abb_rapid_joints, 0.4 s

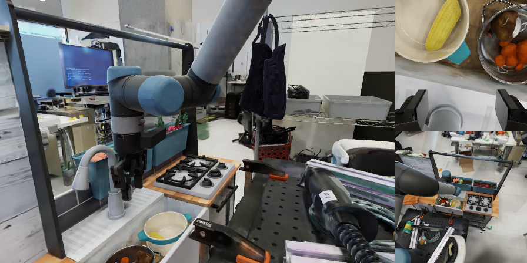R joints -195 -42 95 -143 -90 -209, 669 -40 213, 1 0 -100, -24 97 -1, 54. Camera 274 355 502, 45 -86 -25, -89 -46 0
MoveAbsJ [-195.0,-42.3,94.7,-143.3,-90.1,-209.1], vmax, fine, tool0;
g_MoveTo 53.9;

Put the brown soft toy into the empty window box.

MoveAbsJ [-182.1,-31.5,93.1,-143.0,-110.7,-205.2], vmax, fine, tool0;
g_MoveTo 54.1;
